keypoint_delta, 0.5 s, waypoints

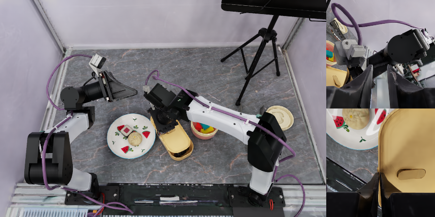R -40 838 378, -38 91 19, 83 25 50, 3. L -119 667 450, 96 -16 23, -2 -85 -53, 21. Camera 969, -3 87 49, 100 3 0

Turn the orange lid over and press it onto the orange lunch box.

R502529503521509502514504497 L501500500498495499499502504
